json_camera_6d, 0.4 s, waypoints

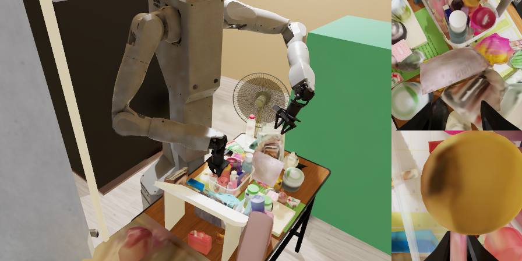R 110 223 1606, 2 82 57, 78 34 -52, 16. L 410 -4 1567, -47 82 34, -36 -53 77, 49. Base. Camera 1165, 0 -83 -57
{"right": {"position": [0.110, 0.223, 1.606], "rotation": [0.624, -0.458, 0.633, 0.781, 0.342, -0.523], "gripper": 0.016}, "left": {"position": [0.410, -0.004, 1.567], "rotation": [-0.807, -0.240, -0.540, -0.360, -0.526, 0.771], "gripper": 0.049}, "base": [0.000, 0.000, 0.000]}

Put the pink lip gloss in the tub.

{"right": {"position": [0.110, 0.230, 1.612], "rotation": [0.630, -0.457, 0.627, 0.776, 0.338, -0.533], "gripper": 0.000}, "left": {"position": [0.409, -0.004, 1.566], "rotation": [-0.808, -0.242, -0.537, -0.356, -0.525, 0.773], "gripper": 0.048}, "base": [0.000, 0.000, 0.000]}
